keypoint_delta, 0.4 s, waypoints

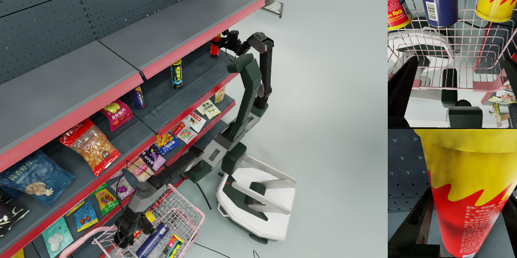R 163 850 1382, -66 17 73, 74 0 67, 65. L -226 1130 194, 23 96 17, -72 5 69, 91. Camera 985, 0 82 57, 100 0 0

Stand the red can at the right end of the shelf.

R500500500530500527471500473 L502557465479508479492502481
